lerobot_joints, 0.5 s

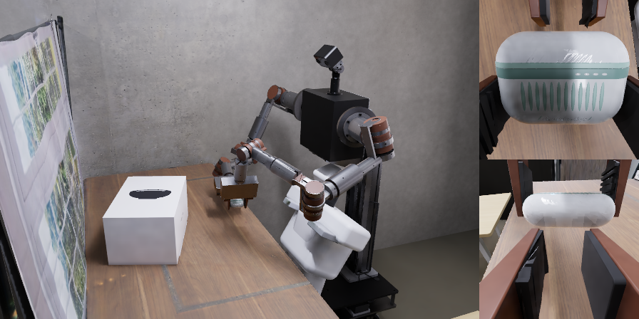R joints -62 91 67 -72 75 52 -67, 481 112 125, 15 95 -28, 99 -16 0, 20. L joints 18 65 -25 -83 -85 84 34, 494 171 133, -6 -39 -92, -99 17 -1, 61. Camera 1037 1672 915, -33 -88 -34, -94 35 0
{"right_j1.pos": -61.8, "right_j2.pos": 90.7, "right_j3.pos": 67.1, "right_j4.pos": -71.9, "right_j5.pos": 74.7, "right_j6.pos": 51.6, "right_j7.pos": -67.2, "right_grip.pos": 28, "left_j1.pos": 18.1, "left_j2.pos": 65.0, "left_j3.pos": -25.2, "left_j4.pos": -83.5, "left_j5.pos": -84.6, "left_j6.pos": 83.7, "left_j7.pos": 33.9, "left_grip.pos": 85}

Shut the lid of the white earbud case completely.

{"right_j1.pos": -65.4, "right_j2.pos": 80.4, "right_j3.pos": 69.6, "right_j4.pos": -87.3, "right_j5.pos": 76.9, "right_j6.pos": 57.3, "right_j7.pos": -58.0, "right_grip.pos": 28, "left_j1.pos": 8.8, "left_j2.pos": 68.8, "left_j3.pos": -21.7, "left_j4.pos": -81.6, "left_j5.pos": -82.3, "left_j6.pos": 90.5, "left_j7.pos": 48.3, "left_grip.pos": 69}
